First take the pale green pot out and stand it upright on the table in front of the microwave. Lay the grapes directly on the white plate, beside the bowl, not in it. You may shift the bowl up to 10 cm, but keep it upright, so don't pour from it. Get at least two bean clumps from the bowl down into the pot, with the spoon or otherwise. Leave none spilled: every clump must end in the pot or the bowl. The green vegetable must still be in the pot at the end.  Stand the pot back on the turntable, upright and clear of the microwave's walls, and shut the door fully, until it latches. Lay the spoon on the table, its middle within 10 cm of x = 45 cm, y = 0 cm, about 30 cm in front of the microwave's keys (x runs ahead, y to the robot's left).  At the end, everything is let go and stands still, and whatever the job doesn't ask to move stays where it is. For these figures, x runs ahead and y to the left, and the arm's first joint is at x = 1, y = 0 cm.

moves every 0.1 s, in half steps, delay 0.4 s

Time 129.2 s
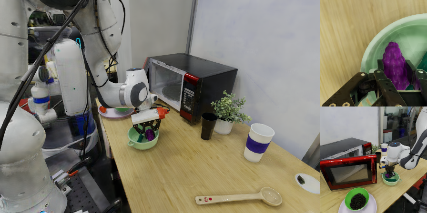C530 R491640420517598496403516481038e437486364

R422460518505494503490
R427470522504494501490
R426474528504494501490
R420474535506492501490
R433478530504494501490
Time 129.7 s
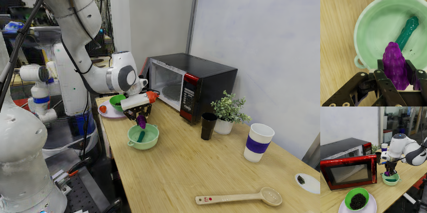C530 R479623426519598503405519476038e427479352

R432478537504492499490
R433478541502490500490
R424478549502486498490
R439482539500490498490
R440486543495488497490
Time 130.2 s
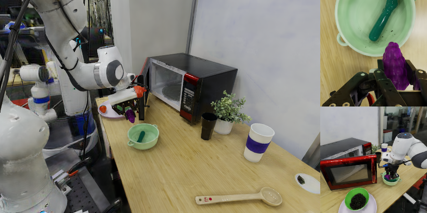C530 R465619432519598508406520472037e422477348

R441488549491486498490
R437488562489482496490
R449490558489486496490
R446498564487486497490
R445506569483484497490
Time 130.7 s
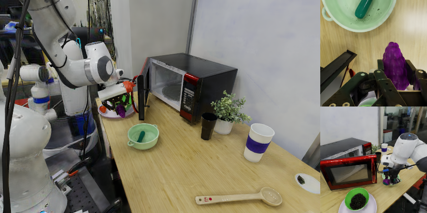C530 R452616439519598511409521465037e418476347

R439512578481480498490
R449514570484484499490
R448516574482480500490
R447518577480478502490
R440518584480474502490
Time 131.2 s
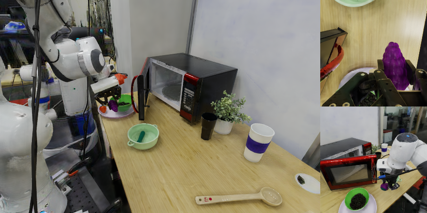C530 R441613447520598508413521455037e417477350

R448518574482478504490
R443520577483478506490
R441522578481476506490
R432522584481472508490
R440520572483476508490
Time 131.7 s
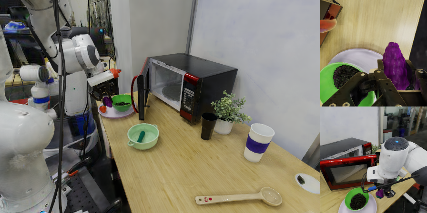C530 R431614458521598502419519444037e417480360

R436522575484476510490
R434524575484474512490
R427524583482472514490
R435522571484478513490
R434524575485476515490
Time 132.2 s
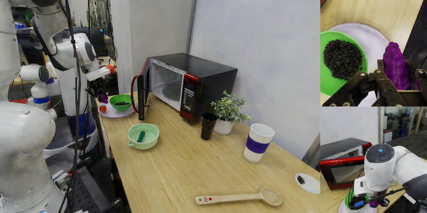C530 R422615469521598498427515433037e417485370

R433526580483474516490
R428526587483470518490
R438524574485476517490
R446528581483474518490
R455530589481472518490
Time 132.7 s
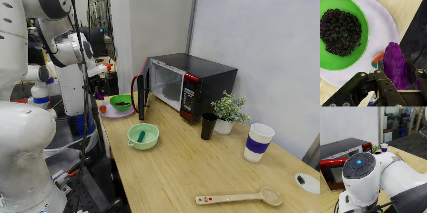C530 R413616478520598496436509424037e416491379

R457532599482468520490
R483538602482468522490
R506546599482468522490
R528550596482470522490
R524544575486478521490
